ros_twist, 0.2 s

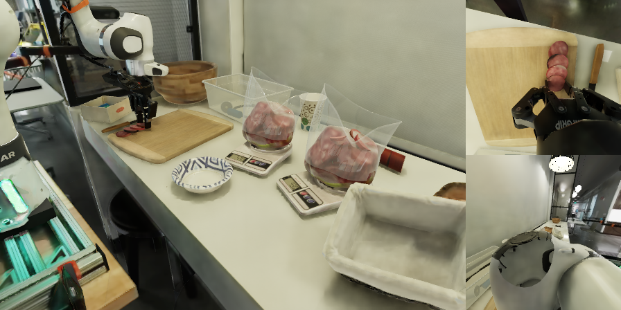R 428 265 34, -11 2 -99, -8 100 3, 46. Camera 1 -667 416, 59 66 -47, 73 -68 -3

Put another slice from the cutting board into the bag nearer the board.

twist: {linear: {x: 0.024, y: -0.133, z: 0.126}, angular: {x: 0.24, y: -0.20, z: -0.01}}
gripper: {position: 0.005}
